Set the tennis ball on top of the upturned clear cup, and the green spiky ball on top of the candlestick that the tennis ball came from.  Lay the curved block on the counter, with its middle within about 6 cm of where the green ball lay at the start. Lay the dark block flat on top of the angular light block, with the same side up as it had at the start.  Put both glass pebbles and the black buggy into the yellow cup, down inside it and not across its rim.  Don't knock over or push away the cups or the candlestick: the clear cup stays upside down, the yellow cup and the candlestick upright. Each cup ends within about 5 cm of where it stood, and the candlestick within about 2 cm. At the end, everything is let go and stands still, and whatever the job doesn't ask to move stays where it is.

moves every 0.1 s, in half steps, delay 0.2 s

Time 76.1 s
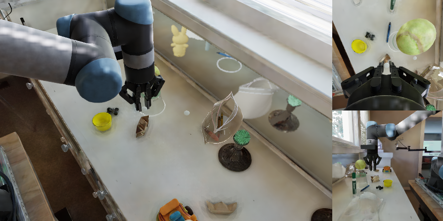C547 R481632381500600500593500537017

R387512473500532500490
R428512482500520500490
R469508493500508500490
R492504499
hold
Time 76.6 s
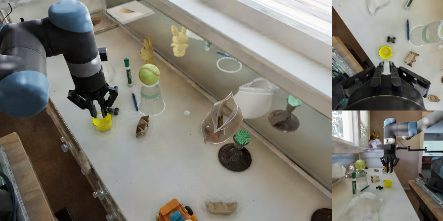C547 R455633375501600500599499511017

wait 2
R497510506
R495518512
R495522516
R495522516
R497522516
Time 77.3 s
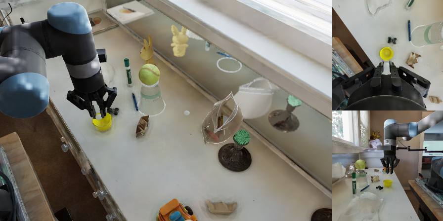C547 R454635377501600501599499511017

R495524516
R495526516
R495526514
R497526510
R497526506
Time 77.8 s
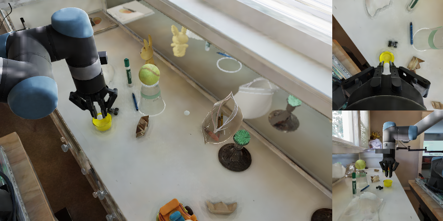C547 R453639380501600501599499511017

R498520504
R498518502
R500518500
R500518498
R500514498
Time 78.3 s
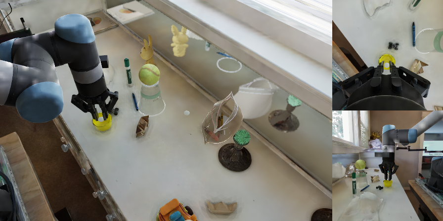C547 R453644382501600501599499511017

R498508498
R500508498
R500506500
R500504500
R500502498498500500514
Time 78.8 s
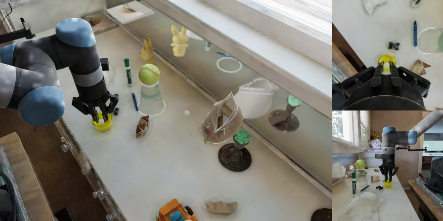C547 R453646382501600501599499511017

R500502498498500500507
R500502498500500500507
hold
R500496500
R500492500
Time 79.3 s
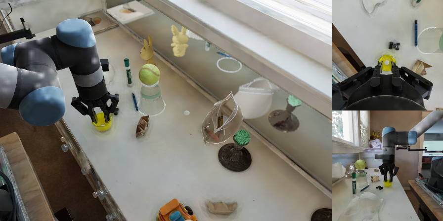C547 R453646382501600500599499511025

R500486500
R502480500
R502476500
R502476502
R502476500500500500526
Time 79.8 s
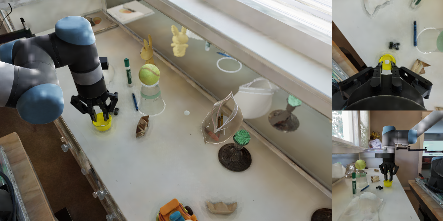C547 R452644382500600500599500511024

R502476500500500500526
R502484500500500500526
R502492500500500500513
hold
hold
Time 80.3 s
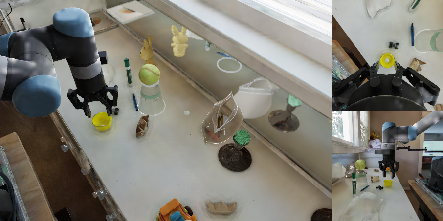C547 R452640382500600500599500511050

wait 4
R542490502500494500500
R637474503500482500500
R720466496500470500500
R708474487500472500500
R609492487500484500500
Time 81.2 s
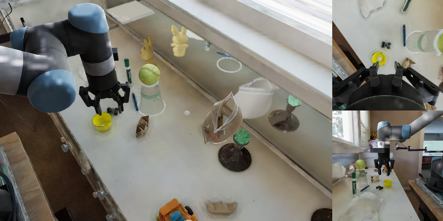C547 R467637382500600500598500518050

R528500494
R498504498
hold
hold
R521504506500496500500
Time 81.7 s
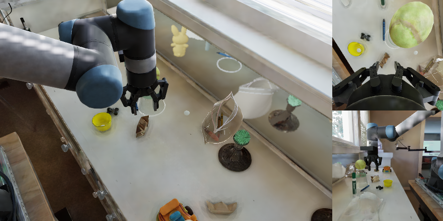C547 R487634380500600500596500527050

R572510526500490500500
R634522547500480500500
R672538560500474500500
R661548559500474500500
R614542545500482500500
R550524524500490502500
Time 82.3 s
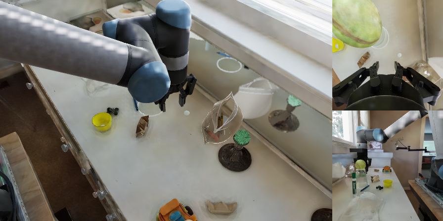C547 R511638388501600500592499539050

R511510507
R496504502
R498502502
R498502502
hold
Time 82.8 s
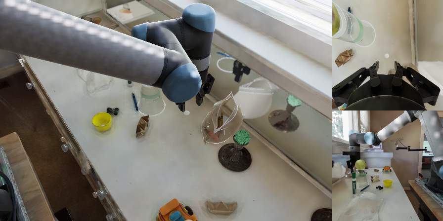C547 R521642392500600500590500545050

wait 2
R499512506500504500500
R497522508500508500500
R495530510498510500500
R495528508498508500500
R497520506
R496518504500506500500
R494520504500506500500
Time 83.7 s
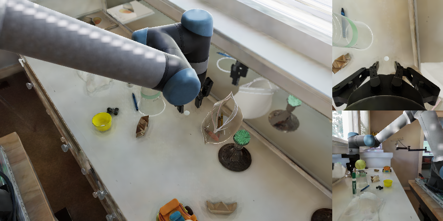C547 R521647394500600500592500540050

R494522504500506500500
R496520504
R496518502
R496514500
R496512500
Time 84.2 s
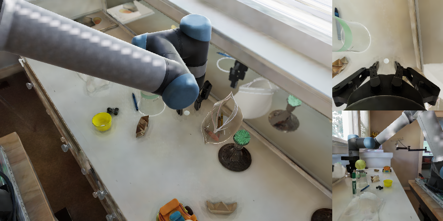C547 R520651395500600500593500537050

R498510500
R498510500
R498508500
R498506500
R498504500
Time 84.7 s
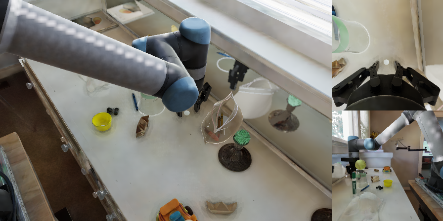C547 R520653395500600500593500537050

R498504498
R498502498
R498502500500502500460
R500500500500502500460
R500500500500500500460
R500500500500500500466
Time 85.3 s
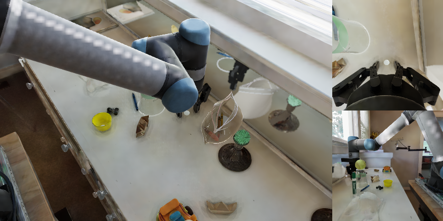C547 R520653395500600500593500537050

R500500500500500500481
R500500500500500500483
R500500500500500500483
R500500500500500500483
hold
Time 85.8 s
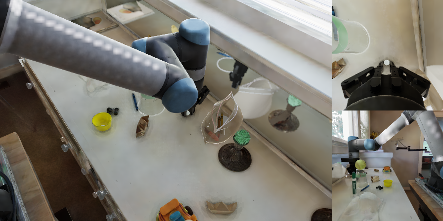C547 R520653395500600500593500536017

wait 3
R500496500
R500492500
R500484500
R502474500
R502468500
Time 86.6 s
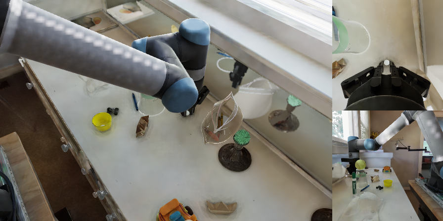C547 R519653395500600500593500536017

R502466500
R504476500
R504484502
R504490502
R504492500
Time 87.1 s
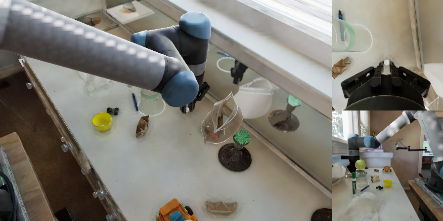C547 R519649395500600500593500536017

R504492500
R504492500
R502494500
R502496500
hold
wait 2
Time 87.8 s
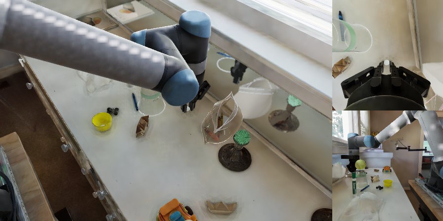C547 R520648395500600500593500536017

hold
R485488489500502500490
R443460467500508500490
R391432439500514500490
R355424422500518500490
R353440424500518500490
R393464447500514500490
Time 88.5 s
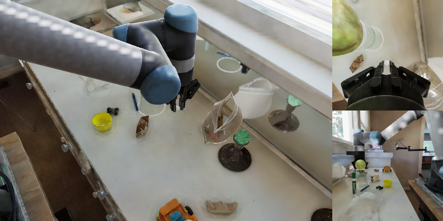C547 R507640388500600500595500531017

R446486474500506500490
R485500493
R498504498
R498504498
R498504498
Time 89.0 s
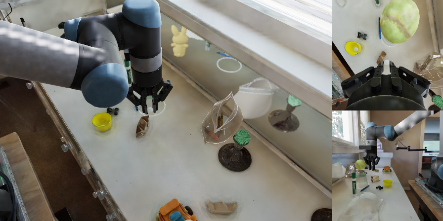C547 R491633379501600500597499525017

R498504500
R498504500
R498504500
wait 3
R478502500500502500490
R422504502500508500490
R356510500500516500490
R315518495500520500490
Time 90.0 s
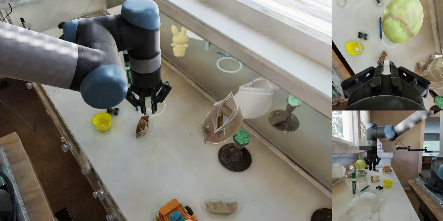C547 R488634379500600500597500524017

R322526489500518500490
R373522489500512500490
R439510495500506498490
R486500499
hold
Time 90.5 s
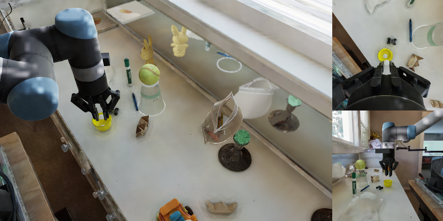C547 R454638377500600500599500511017

hold
hold
R497504512
R496508520
R496514526
R498514526
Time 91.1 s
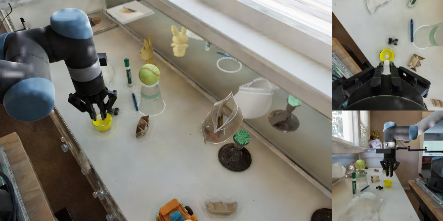C547 R453639378501600500599499511017

R500510518
R499512514
R501516510
R501516510
R500516504
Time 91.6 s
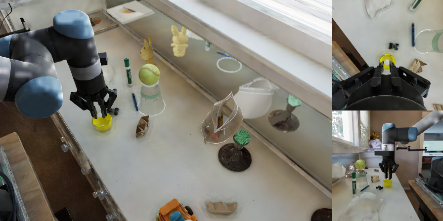C547 R452641382501600500599499511017

R500516502
R500516500
R500512500
R498508500
R498506500
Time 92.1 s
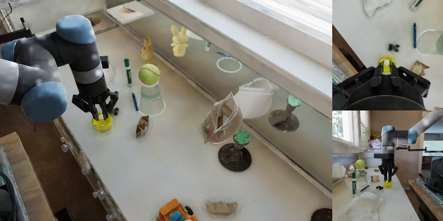C547 R452645383501600500599499511017

hold
hold
R500504500500500502514
R500502500500500502507
R500502500500500500507
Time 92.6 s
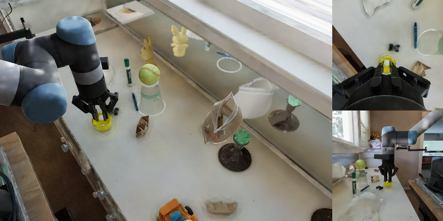C547 R452646383501600500599499511017

hold
R502496500
R500490500
R500484500
R502480502
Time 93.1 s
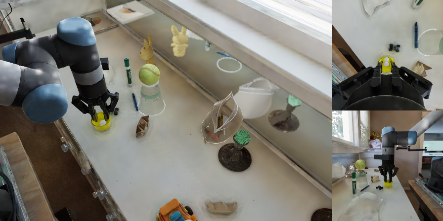C547 R452646383500600500599500511024

R502476502
R502476502
R502476500502500500534
R502476502502500500534
R502482502500500500534
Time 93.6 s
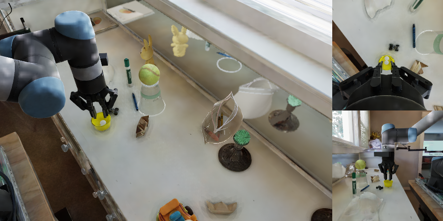C547 R452642383500600500599500511024

R502490502500500500521
R502496500500500500508
hold
hold
hold
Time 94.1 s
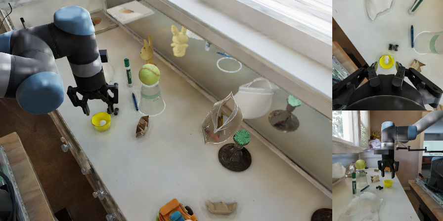C547 R452640383500600500599500511058

hold
R507502511500506500500
R521510538500516500500
R533520561500526500500
R531520560500524500500
R517514533500514500500
R505504510
R498502502
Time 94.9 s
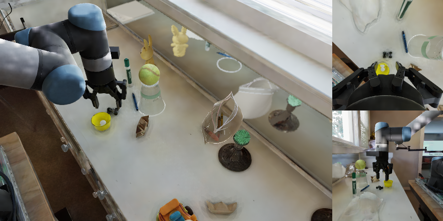C547 R457642392500600500600500497058

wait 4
R500508504
R501516510
R499522514
R499522514
R499522514
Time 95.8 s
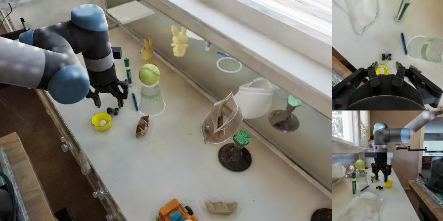C547 R458644394500600500600500496058

R499522512
R499524510
R499524506
R498524504
R496520500
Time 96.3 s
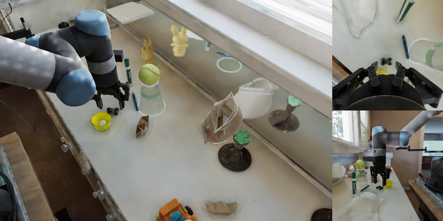C547 R458649397500600500600500496058

R496516500
R496514500
R498510500
R498508498
R498504498
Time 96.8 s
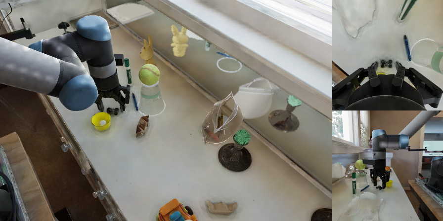C547 R458652397500600500600500496058

hold
R498502500500500500460
R498504500500500500460
R500502500500500500460
R500502498500500500460
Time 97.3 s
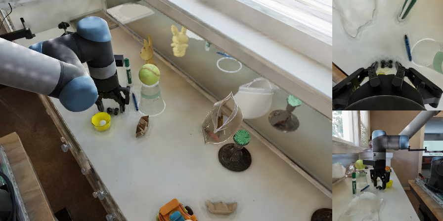C547 R458653397500600500600500496050

R498496498500500500465
R500498500500500500465
R500496498500500500465
hold
R502494500
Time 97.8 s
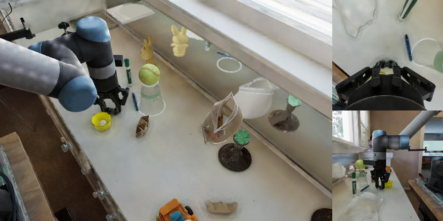C547 R457653397500600500600500497035

R502488502
R502478502
R502472502
R502468502
R502466502
R502466502
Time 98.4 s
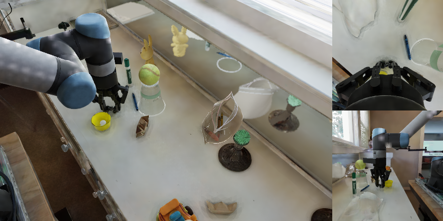C547 R457650397500600500600500497035

R502466502
R502466502
R502464502
R502464502
R502466502
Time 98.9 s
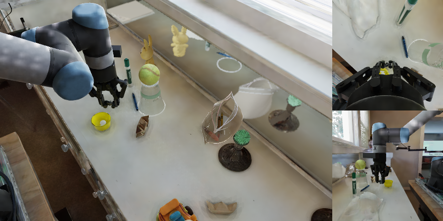C547 R457644397500600500600500497035

R502476502
R502486502
R502494502
R502494502
R502494502
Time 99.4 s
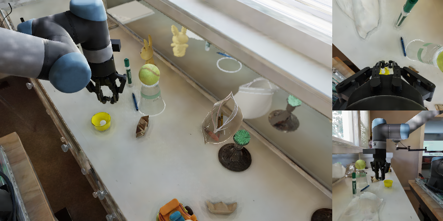C547 R457639397500600500600500497035

R502496502
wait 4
R489500467
R466502408
R456506387
R470506426
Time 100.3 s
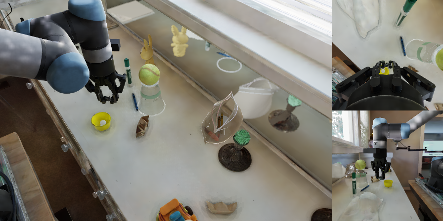C547 R456639393500600500600500497035

R492504477
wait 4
R498506504
R499508510
R499514510
R500516504
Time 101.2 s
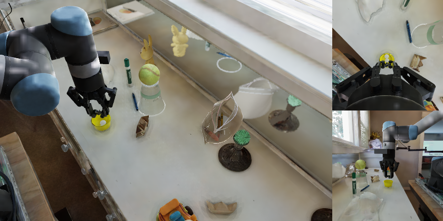C547 R452639382500600500600500497035

R500518500
R500518500
R500512500
R500510500
R498508500
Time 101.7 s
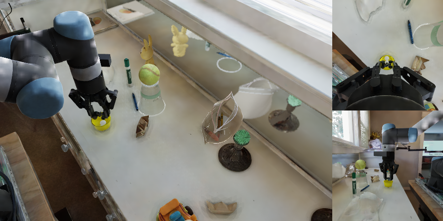C547 R452643383500600500600500496035

R498510500
R498508500
R500506500500500500514
R500504500500500500512
R498502500500500500512
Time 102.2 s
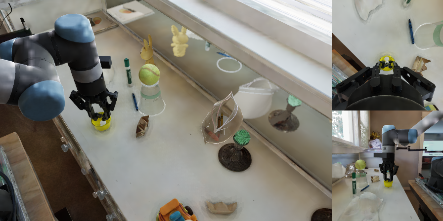C547 R452644383500600500600500496035

R498502500500500500508
R498498500
R500494500
R500484500
R500476500
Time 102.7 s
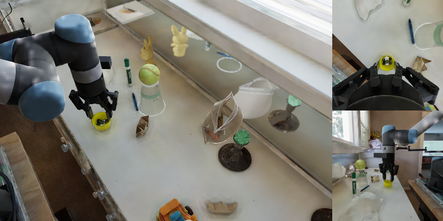C547 R452644383500600500600500496047

R500470502500500500538
R502470502500500500538
R502480502500500500538
R502490502500500498525
R502496502500500498512
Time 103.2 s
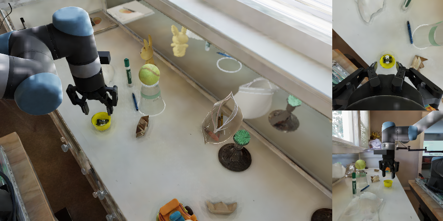C547 R451640383500600500600500496067

hold
hold
hold
R502482502
R506444503
R508396503
